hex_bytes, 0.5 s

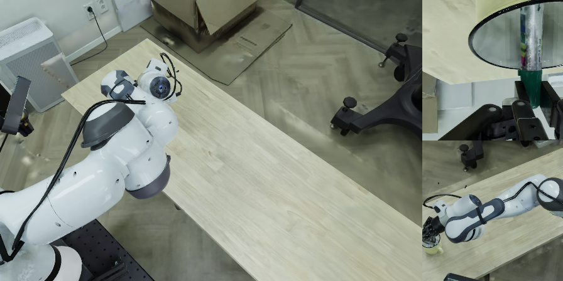R -286 924 853, -37 63 68, -88 0 -48, 18. Camera 1038, 0 86 52, 100 0 0

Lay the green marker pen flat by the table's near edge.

52D7F859C80080F7FCFFE
